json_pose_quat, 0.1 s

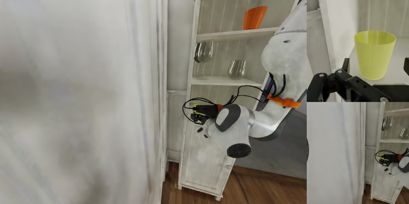R 591 244 57, 98 -11 -13, -11 -99 -1, 88. Camera 21 557 382, 92 -2 -38, -3 -100 -3
{"arm": {"position": [0.591, 0.244, 0.057], "rotation": [0.034, 0.751, -0.045, 0.657], "gripper": 0.088}}

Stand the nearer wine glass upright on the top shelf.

{"arm": {"position": [0.541, 0.239, 0.087], "rotation": [0.052, 0.756, -0.052, 0.650]}}
